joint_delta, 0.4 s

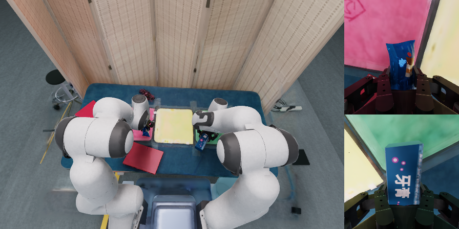R joints 21 9 -14 -143 13 141 -22, 425 -184 89, -17 9 -98, -46 -89 0, 46. L joints 4 8 -9 -145 4 153 -68, 459 207 90, 0 1 -100, 26 -97 0, 33. Camera -87 17 1123, 55 2 -84, 7 -100 2

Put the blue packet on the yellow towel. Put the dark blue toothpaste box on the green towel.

R461572491607509451439460 L442564495591513470361501
